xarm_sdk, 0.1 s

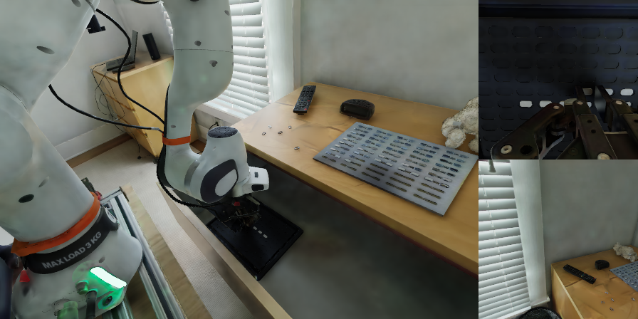R 338 9 -202, 2 -1 -100, -10 99 -1, 17. Camera 121 -403 407, 40 69 -60, 79 -60 -16
arm.set_servo_cartesian([338.1, 8.9, -201.7, -179.2, 0.8, -174.2])
arm.set_gripper_position(166)

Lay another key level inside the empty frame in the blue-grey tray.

arm.set_servo_cartesian([336.8, 9.0, -203.2, -179.4, 0.6, -174.1])
arm.set_gripper_position(167)
